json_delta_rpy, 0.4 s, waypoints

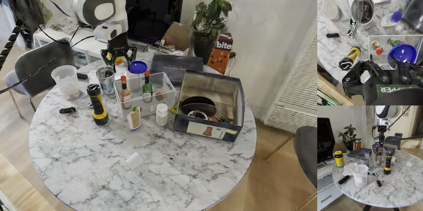R 635 86 232, 1 0 -100, 82 -57 0, 54. Camera 133 -467 742, 58 41 -70, 60 -80 2

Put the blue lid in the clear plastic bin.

{"arm": {"position": {"x": 8.1, "y": 0.6, "z": -12.9}, "rotation": {"roll": 0.0, "pitch": 0.6, "yaw": 1.2}}}
